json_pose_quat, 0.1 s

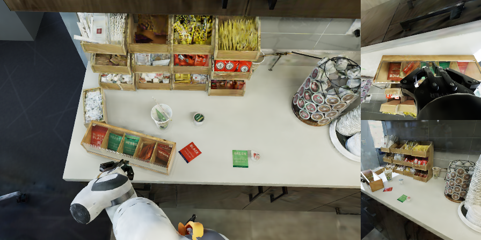R 442 368 54, 67 -11 -73, 18 98 1, 19. Camera 126 120 1112, 45 4 -89, 10 -100 1
{"arm": {"position": [0.442, 0.368, 0.054], "rotation": [0.365, 0.085, 0.927, -0.027], "gripper": 0.019}}

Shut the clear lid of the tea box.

{"arm": {"position": [0.433, 0.358, 0.050], "rotation": [0.362, 0.091, 0.927, -0.035], "gripper": 0.000}}
